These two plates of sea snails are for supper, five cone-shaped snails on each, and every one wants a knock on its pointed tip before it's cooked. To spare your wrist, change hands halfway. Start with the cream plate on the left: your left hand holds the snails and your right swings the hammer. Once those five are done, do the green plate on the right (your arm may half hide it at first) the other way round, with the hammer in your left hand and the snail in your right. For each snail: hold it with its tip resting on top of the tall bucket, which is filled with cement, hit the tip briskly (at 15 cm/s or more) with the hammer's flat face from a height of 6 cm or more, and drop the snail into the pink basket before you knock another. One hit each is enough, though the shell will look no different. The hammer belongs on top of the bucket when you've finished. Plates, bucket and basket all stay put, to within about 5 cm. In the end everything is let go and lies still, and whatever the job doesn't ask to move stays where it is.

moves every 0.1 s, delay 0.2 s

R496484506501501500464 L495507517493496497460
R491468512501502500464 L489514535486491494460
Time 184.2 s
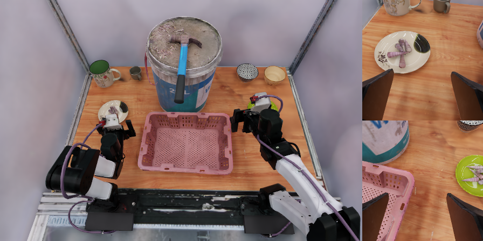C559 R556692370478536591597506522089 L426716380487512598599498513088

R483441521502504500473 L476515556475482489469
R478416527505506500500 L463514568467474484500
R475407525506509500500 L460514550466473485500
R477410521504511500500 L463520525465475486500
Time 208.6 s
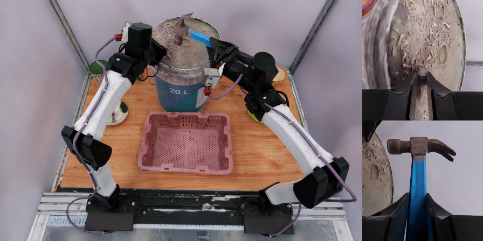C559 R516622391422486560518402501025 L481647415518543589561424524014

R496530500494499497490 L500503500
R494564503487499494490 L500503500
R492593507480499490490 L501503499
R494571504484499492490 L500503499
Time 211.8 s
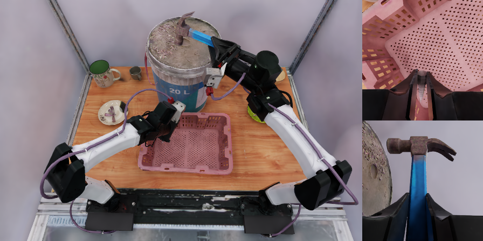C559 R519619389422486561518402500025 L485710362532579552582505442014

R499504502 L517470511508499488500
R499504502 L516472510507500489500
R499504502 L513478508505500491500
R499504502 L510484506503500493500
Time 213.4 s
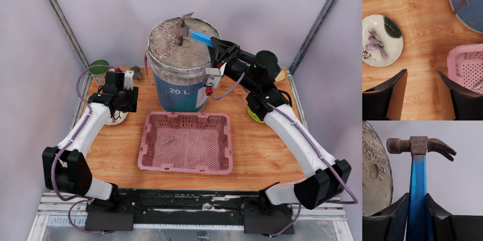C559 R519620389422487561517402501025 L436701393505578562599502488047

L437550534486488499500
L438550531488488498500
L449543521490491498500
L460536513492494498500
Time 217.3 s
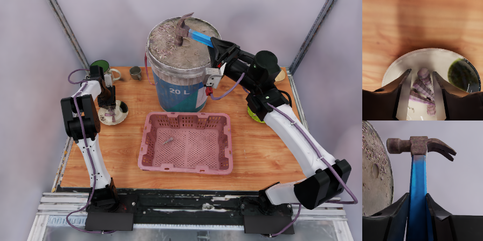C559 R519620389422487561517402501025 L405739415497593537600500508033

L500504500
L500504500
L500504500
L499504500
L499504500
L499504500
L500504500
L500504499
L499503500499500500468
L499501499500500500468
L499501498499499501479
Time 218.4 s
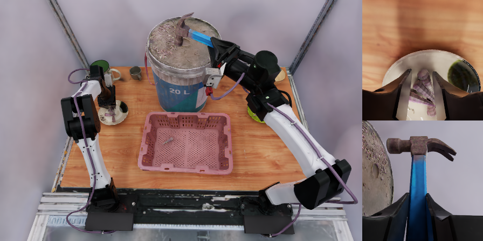C559 R519620389422487561517402501025 L406739415498593537600499508022

L499501496499499501485
L499501496498499501485
L498501496499499501485
L499501496
L499501496
L499501496
L499501496
L499501496
L499501496
L499501496
L499501496
L499501496
L499501496
L499501496
L499494496
L499487496501500501490
L499475497504500501490
L500462497507500502490
L505436507514499500490
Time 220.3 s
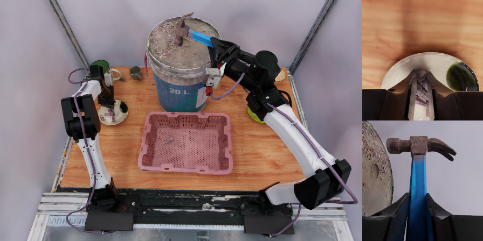C559 R519620389422487561517402501025 L406739416498592538600499508016

L511410521522498497490
L517387535529498493490
L524375541533498489490
L531369542535500486490
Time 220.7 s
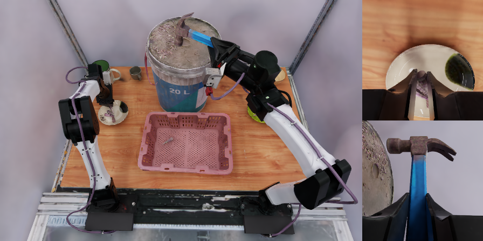C559 R519620389422487561517402501025 L406729416496589545599500510016

L536369536534501484490
L539369526533503483490
L540366520533504483490
L541364510533505483490
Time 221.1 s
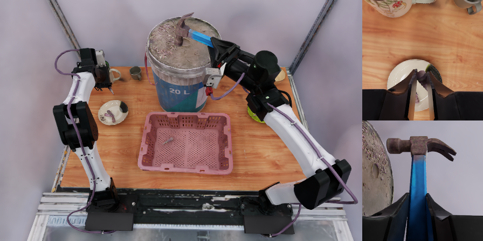C559 R519620389422487561517402501025 L412702427502574567599488511016

L541360503533507483490
L542359494533508483490
L542357487533509483490
L543360477532511484490
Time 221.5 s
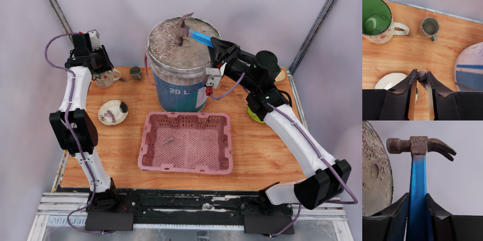C559 R519620389422487561517402501025 L420675431512556582596473505016

L545360471531512484490
L553366464530514484490
L560371459528515483490
L574395460521516482490
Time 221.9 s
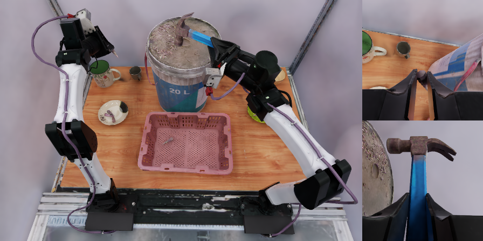C559 R519620389422487561517402501025 L429646429522535591592461493016

L583412464516516482490
L587443473508514483490
L585467480502512485490
L578487487498508487490
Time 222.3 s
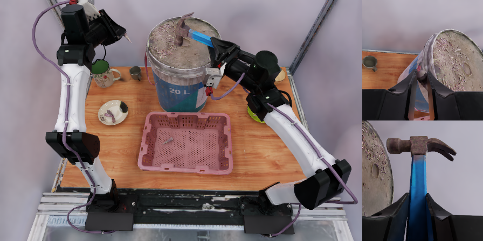C559 R519620389422487561517402501025 L453627423539520590583450475016

L572500493495505489490
L559507495494502492490
L548508495494501493490
L526511496495499496490
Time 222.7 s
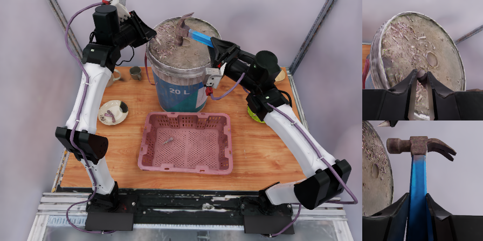C559 R519620389422487561517402501025 L479633420549525583576441472016

L511514496494498498490
L502515497495498499490
L501510497496499499490
L501507496497500499490
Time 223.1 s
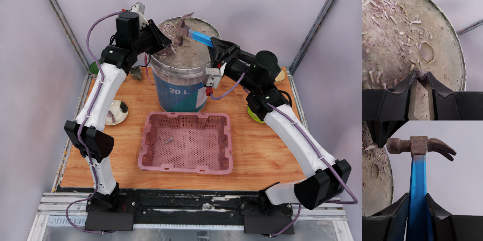C559 R519620389422487561517402501025 L485643420548533581576439479016

L502503496498501499490
L502503495
L501502494
L501501494
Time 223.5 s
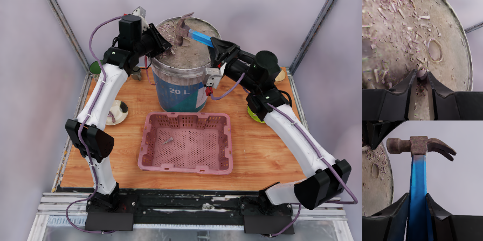C559 R519620389422487561517402501025 L485646421548534581576438482016

L501501493
L500501493
L500501493
L500501493
L500501494
L500501494
L500501494
L500501494
L500501495
L500501495
L500501497
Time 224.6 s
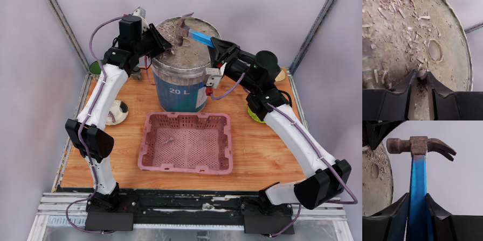C559 R519620389422487561517402501025 L485646421548535581576438482016

L501501498
hold
hold
hold
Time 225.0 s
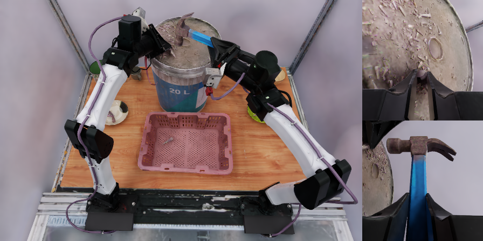C559 R519620389422487561517402501025 L485646420548535580576438482016

hold
R495496511501500500490 L501502499
R490492521 L501504499
R490491521 L501503499
R491493518 L501503500
R494523512495500498490 L501503501
R495546511491500495490 L501503501
R493580515484500492490 L501504501
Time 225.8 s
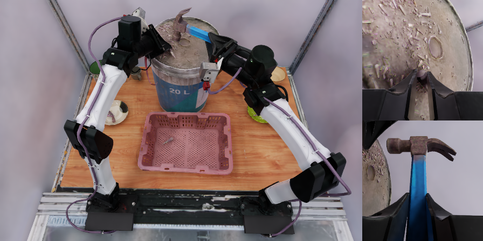C559 R517619393422487561517402501025 L485646420548535580576438482016

R491605517478500489490 L501503501
R494580513483500492490 L501503501
R495547509490500495490 L501503501
R496509503495500498490 L501503501
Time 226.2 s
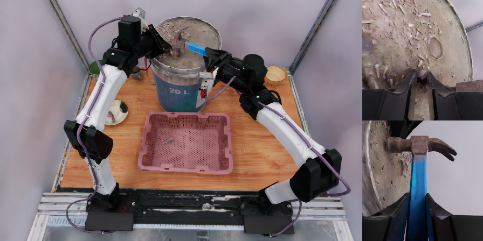C559 R517636396422496563513401510025 L485646420548535580576438482016

R498472498502500501490 L501503501
R504455486506500503490 L501487501503500499490
R511439474511500504490 L501471502507500497490
R510447476511500505490 L495448491512501498490
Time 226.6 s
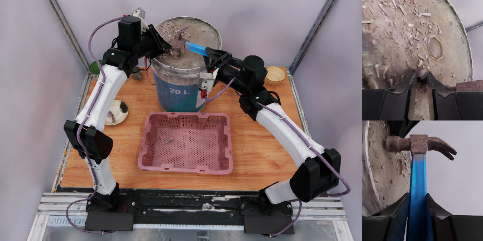C559 R517634396422496563513401510025 L485646420548535580576438482016

R507459479509499503490 L489426482518502498490
R502471488507499502490 L477414464522503501490
R498485497504499501490 L466406448525504503490
R496492500 L463415429525506507490
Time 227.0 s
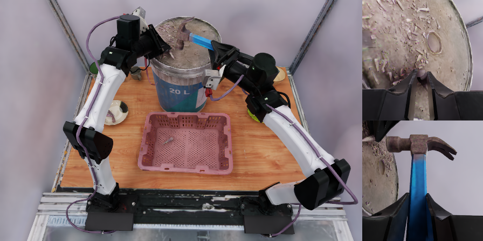C559 R520622389423488563517401502025 L484643416550537578578441479016

R496492500 L463426419525507510490
R496492500 L481471431517508515490
R497493501 L501513449508508519490
R497497502 L518547473501507520490
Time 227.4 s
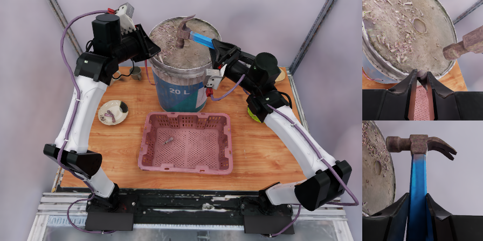C559 R520621389423487563517402501025 L475627392553531579581454463016

R497503503 L527566488497506521490
R497505503 L522565493499503520490
R497504502 L517552491503502519490
R498502500 L514543488506502517490
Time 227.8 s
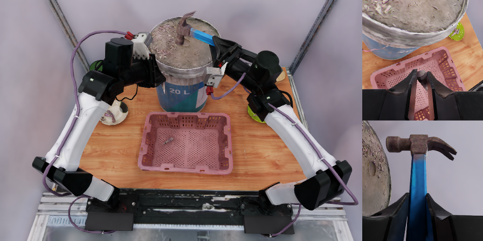C559 R520620390423486563517402500025 L484654379554555563584469455016

R499500498 L512537486509503516490
R499499498 L508537487511503515490
R499499498 L508539491512503513490
R499499498 L507539502514501507490
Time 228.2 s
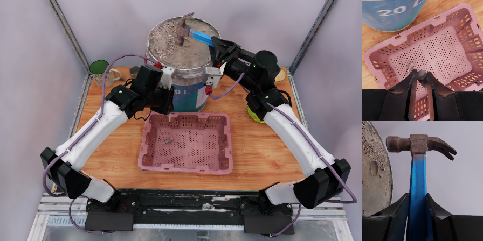C559 R520620390423487563517401500025 L488681366544575550583487446016

R500499498 L508538512515499501490
R500499498 L508524522516496495490
L512507528518494490490
L518483532519494487490
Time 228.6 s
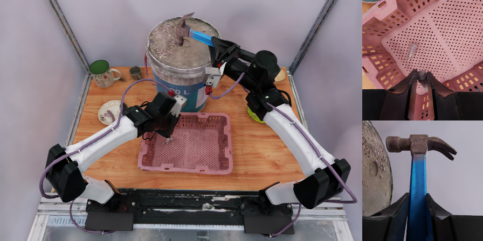C559 R520620390423487562517401500025 L485706357533584543580500439016

L519470533519494486490
L519463532517494487517
L516464529516494488517
L514466527514494489516
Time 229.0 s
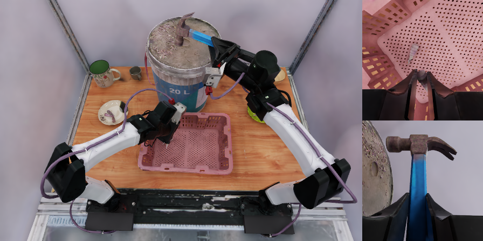C559 R520620390423487562517401500025 L485710359535582546580501439016

L513467526514494489500
L513469524513495490500
L512473520511496491500
L511479516508497492500
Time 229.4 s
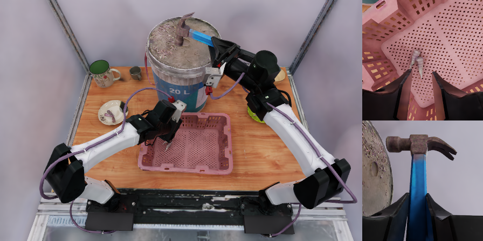C559 R520620390423487562517401500025 L486707361536578552581502441032

L494482517506494493500
L476486519504492494500
L447489521504486495500
L425495523503482496500
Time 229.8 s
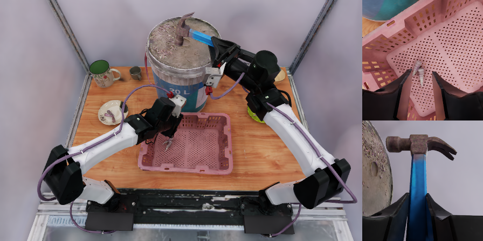C559 R520620390423487562517401500025 L487701366538571559583501445032

L414510518503480497500
L413522514502480499500
L418535514502480500515
L422539518503480499515
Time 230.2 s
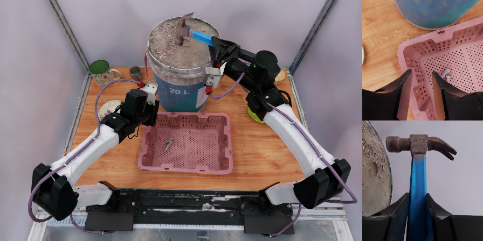C559 R520620390423486562517401500025 L460695376524562575596499470032

L426546521505478499511
L429549523507477499500
L433551519508478499500
L434551515509477500500
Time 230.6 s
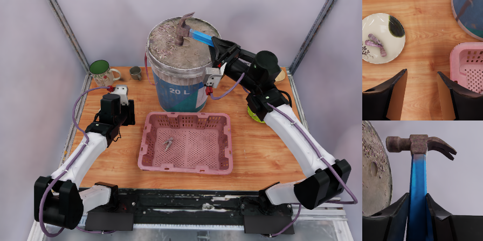C559 R520620390423486562517401500025 L434705382502557582600499499046

L445540508508480500500
L456529503508484500500
L476515502507491500500
L488511499504495499500
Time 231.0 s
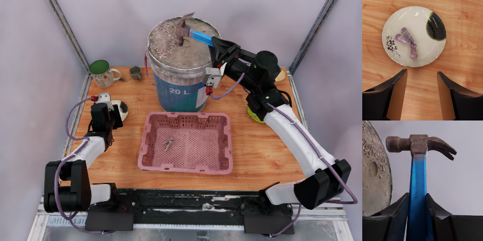C559 R520620390423486562517401500025 L415718386483552583598499521046

L497512496
L499516493497500499500
L500520491495500499500
L500521490495500499500
